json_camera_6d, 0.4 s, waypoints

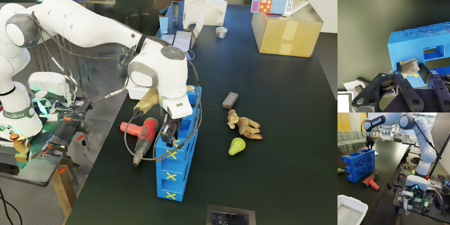R 12 97 1062, 1 77 63, 41 -58 70, 42. Camera 1062, 0 -77 -64
{"arm": {"position": [0.012, 0.097, 1.062], "rotation": [-0.912, -0.256, 0.321, 0.411, -0.579, 0.704], "gripper": 0.042}}

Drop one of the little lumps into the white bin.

{"arm": {"position": [0.007, 0.051, 1.074], "rotation": [-0.918, -0.245, 0.312, 0.396, -0.583, 0.709], "gripper": 0.001}}
